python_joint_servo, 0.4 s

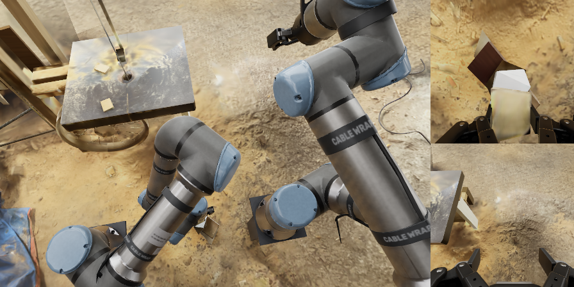R joints -72 -54 -112 -76 83 16, 380 -350 924, 47 1 -88, 0 -100 -1, 87. L joints -141 -162 -137 26 92 -57, 97 -20 199, 1 4 -100, 9 -100 -4, 53. Camera -88 -70 1455, 39 -7 -92, -18 -98 0
right.servo_j([-1.252, -0.950, -1.962, -1.332, 1.442, 0.282])
right.gripper.move(0.087)
left.servo_j([-2.467, -2.819, -2.385, 0.460, 1.602, -0.991])
left.gripper.move(0.053)

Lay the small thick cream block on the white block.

left.servo_j([-2.464, -2.947, -2.299, 0.502, 1.602, -0.987])
left.gripper.move(0.014)
